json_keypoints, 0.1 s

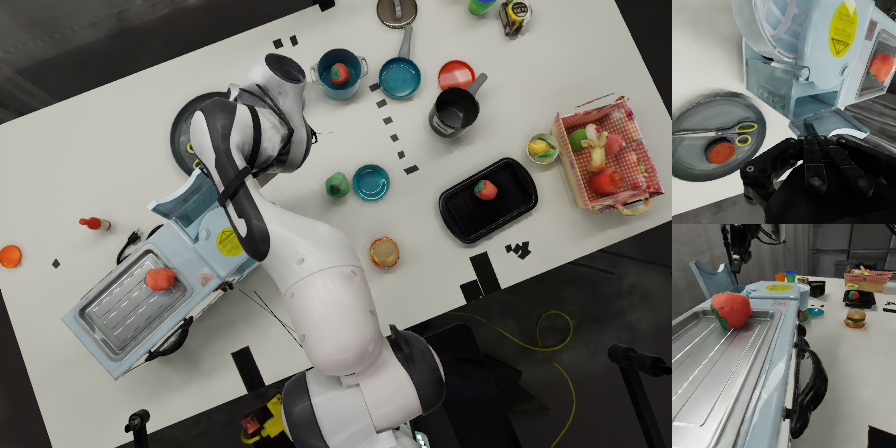R 730 112 240, -9 62 -78, -38 70 61, 1. Camera 462 -56 1141, 8 -3 -100, -39 -92 0
{"arm": {"points": [741.6, 37.8, 333.3, 734.1, 105.1, 233.6, 726.3, 119.5, 246.1]}}

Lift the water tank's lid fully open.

{"arm": {"points": [726.9, 6.6, 332.9, 719.5, 74.1, 233.4, 711.8, 88.4, 245.8]}}
